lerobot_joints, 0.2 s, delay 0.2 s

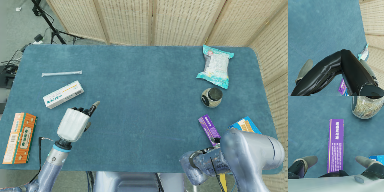R joints 84 -83 -10 -108 59 82 18, 340 -369 99, 42 21 -88, 44 -90 0, 70, tips -9 86 124, -24 147 136, -25 77 86, -40 78 73, -56 70 69. L joints -29 -84 -3 -101 88 87 43, 392 163 218, 52 -43 -74, 59 -44 68, 96, tips 11 69 133, 25 153 141, 32 71 98, 44 75 81, 57 70 67. Camera 233 -34 850, 35 0 -94, 2 -100 0
{"right_j1.pos": 84.5, "right_j2.pos": -83.1, "right_j3.pos": -10.3, "right_j4.pos": -107.9, "right_j5.pos": 59.3, "right_j6.pos": 82.3, "right_j7.pos": 18.1, "right_grip.pos": 67, "right_thumb_x.pos": -8.7, "right_thumb_y.pos": 86.2, "right_thumb_z.pos": 123.7, "right_index_x.pos": -24.3, "right_index_y.pos": 147.3, "right_index_z.pos": 136.1, "right_middle_x.pos": -25.3, "right_middle_y.pos": 76.7, "right_middle_z.pos": 86.0, "right_ring_x.pos": -40.3, "right_ring_y.pos": 77.9, "right_ring_z.pos": 73.3, "right_little_x.pos": -56.3, "right_little_y.pos": 69.7, "right_little_z.pos": 68.8, "left_j1.pos": -29.5, "left_j2.pos": -84.3, "left_j3.pos": -3.4, "left_j4.pos": -101.0, "left_j5.pos": 87.8, "left_j6.pos": 87.0, "left_j7.pos": 43.4, "left_grip.pos": 94, "left_thumb_x.pos": 11.1, "left_thumb_y.pos": 68.8, "left_thumb_z.pos": 133.0, "left_index_x.pos": 24.8, "left_index_y.pos": 153.3, "left_index_z.pos": 140.5, "left_middle_x.pos": 31.9, "left_middle_y.pos": 70.6, "left_middle_z.pos": 98.4, "left_ring_x.pos": 43.9, "left_ring_y.pos": 74.7, "left_ring_z.pos": 80.8, "left_little_x.pos": 57.3, "left_little_y.pos": 70.3, "left_little_z.pos": 67.0}

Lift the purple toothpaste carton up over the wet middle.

{"right_j1.pos": 82.7, "right_j2.pos": -87.4, "right_j3.pos": -10.4, "right_j4.pos": -103.7, "right_j5.pos": 59.3, "right_j6.pos": 82.3, "right_j7.pos": 18.9, "right_grip.pos": 65, "right_thumb_x.pos": -8.7, "right_thumb_y.pos": 86.2, "right_thumb_z.pos": 123.7, "right_index_x.pos": -24.3, "right_index_y.pos": 147.3, "right_index_z.pos": 136.1, "right_middle_x.pos": -25.3, "right_middle_y.pos": 76.7, "right_middle_z.pos": 86.0, "right_ring_x.pos": -40.3, "right_ring_y.pos": 77.9, "right_ring_z.pos": 73.3, "right_little_x.pos": -56.3, "right_little_y.pos": 69.7, "right_little_z.pos": 68.8, "left_j1.pos": -29.5, "left_j2.pos": -84.3, "left_j3.pos": -3.4, "left_j4.pos": -101.0, "left_j5.pos": 87.8, "left_j6.pos": 87.0, "left_j7.pos": 43.4, "left_grip.pos": 100, "left_thumb_x.pos": 11.1, "left_thumb_y.pos": 69.0, "left_thumb_z.pos": 132.8, "left_index_x.pos": 24.8, "left_index_y.pos": 153.2, "left_index_z.pos": 140.6, "left_middle_x.pos": 31.9, "left_middle_y.pos": 70.6, "left_middle_z.pos": 98.4, "left_ring_x.pos": 43.9, "left_ring_y.pos": 74.7, "left_ring_z.pos": 80.8, "left_little_x.pos": 57.3, "left_little_y.pos": 70.3, "left_little_z.pos": 67.0}
